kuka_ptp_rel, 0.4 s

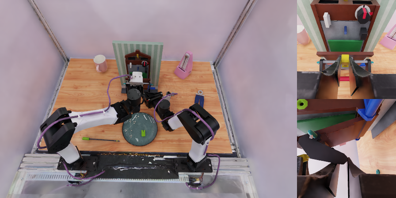R joints 35 105 31 68 6 95, 368 -29 141, 87 48 -10, -12 0 -99, 13. L joints -55 98 62 33 -53 -3, 377 2 248, 100 -2 -4, -2 -100 1, 15. Camera -120 -49 917, 50 -1 -86, 1 -100 2

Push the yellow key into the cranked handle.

R: GRIP(0.0)
L: PTP_REL {A1 -0.06, A2 0.14, A3 0.03, A4 0.11, A5 -0.06, A6 -0.01}
L: GRIP(0.0)
